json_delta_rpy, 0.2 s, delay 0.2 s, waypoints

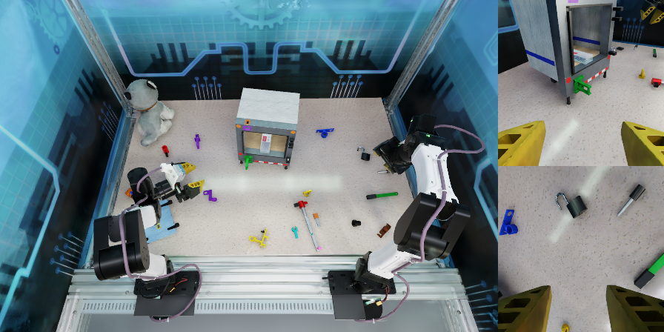R 365 -400 158, 43 8 -90, -71 -59 -39, 39. L 311 216 150, 53 -83 -14, -84 -54 -2, 58. Camera -151 34 984, 51 1 -86, 0 -100 -1

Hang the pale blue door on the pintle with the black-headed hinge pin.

{"right": {"position": {"x": 2.7, "y": -27.5, "z": -21.3}, "rotation": {"roll": -0.3, "pitch": 10.5, "yaw": -12.9}}, "left": {"position": {"x": -2.7, "y": -2.0, "z": -1.9}, "rotation": {"roll": 0.0, "pitch": 1.2, "yaw": -0.8}, "grip": 0.63}}
